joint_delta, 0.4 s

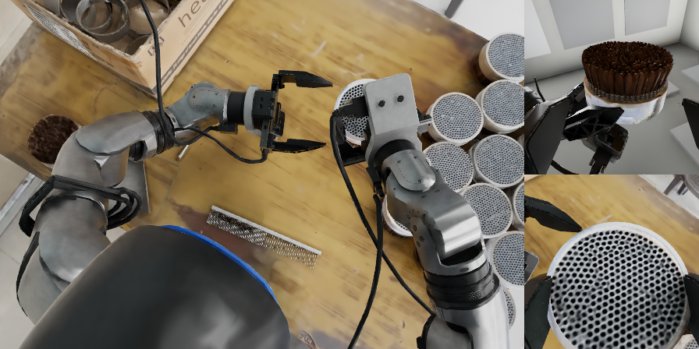R joints -61 -41 29 -13 67 63 -12, 354 -25 157, 60 52 -61, 71 -70 10, 76. L joints -51 43 -72 37 106 48 49, 329 25 131, 38 -91 17, 91 40 8, 82. Camera 107 -13 700, 18 11 -98, 52 -86 0

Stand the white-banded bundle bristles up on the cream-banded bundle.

R499500500501500500501459 L470463487517511483464500
